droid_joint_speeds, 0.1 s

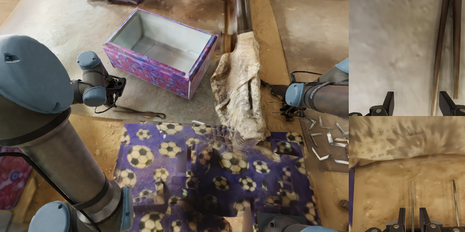R joints -93 -115 -116 -40 103 -95, 515 -442 33, -1 26 -97, 100 2 0, 20. L joints -72 -115 -121 -31 90 114, 532 375 22, 4 0 -100, -99 11 -4, 60. Camera 73 3 806, 44 8 -89, 9 -100 -4

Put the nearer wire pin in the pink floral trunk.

[0.00, -0.02, -0.01, 0.03, 0.00, 0.00, 0.76, 0.00, -0.02, -0.01, 0.03, 0.00, 0.00, 0.32]
